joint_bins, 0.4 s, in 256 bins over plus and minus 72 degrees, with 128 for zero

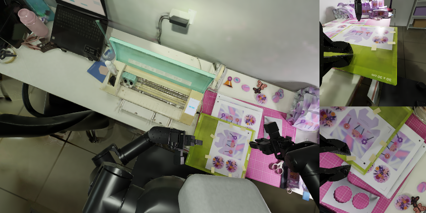R joints -40 -66 55 -106 -53 66 12, 397 -350 54, 17 11 -98, 65 -76 3, 29. L joints 1 23 -33 -101 -79 -39 -37, 282 -75 22, 17 -69 -70, -16 68 -71, 0. Camera 167 146 1051, 22 8 -97, 36 -93 0

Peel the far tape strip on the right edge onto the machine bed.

127 128 129 128 128 127 128 78 128 128 128 128 128 128 128 0
